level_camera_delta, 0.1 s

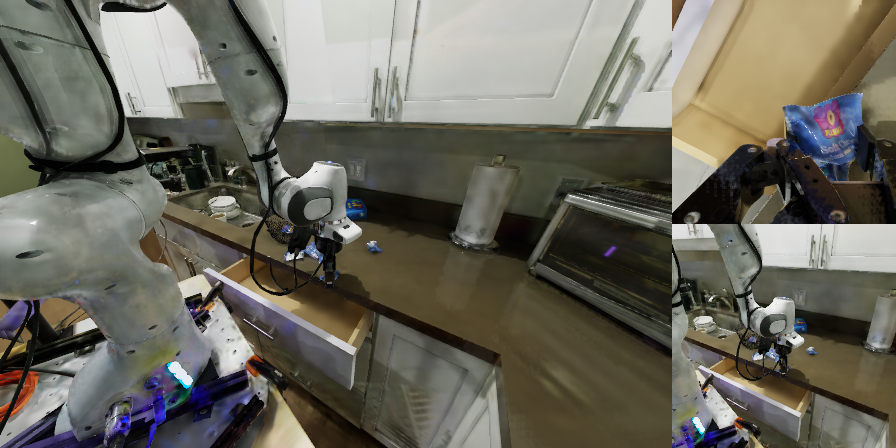R -15 437 498, 0 100 0, -4 0 100, 43. Camera 448, 1 45 89, 100 -1 0

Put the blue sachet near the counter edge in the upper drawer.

R500500500500500500460
